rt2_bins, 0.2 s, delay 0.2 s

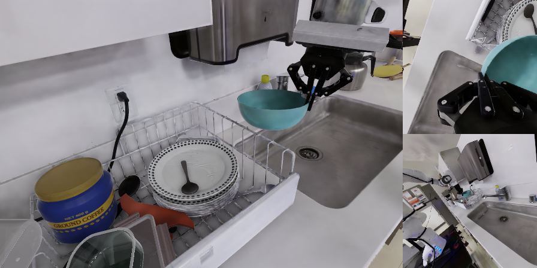R 535 154 280, 9 9 -99, 90 41 12, 4. Camera 294 617 519, 70 -47 -54, -60 -80 -9

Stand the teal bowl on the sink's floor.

0 121 86 122 127 128 125 254
